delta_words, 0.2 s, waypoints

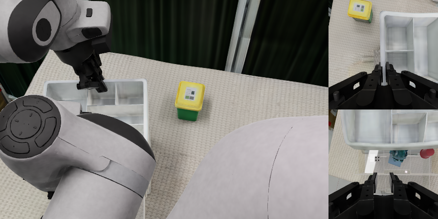R -171 640 283, -10 97 24, 100 9 3, 23. L -138 632 499, 25 97 1, 3 1 -100, 5. Camera 869, 0 82 57, 100 0 0

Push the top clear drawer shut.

R right 11 down 6 near 14 tipaway 2 cw 1 tipright 3 open 1 L down 1 near 2 tipaway 0 close 5
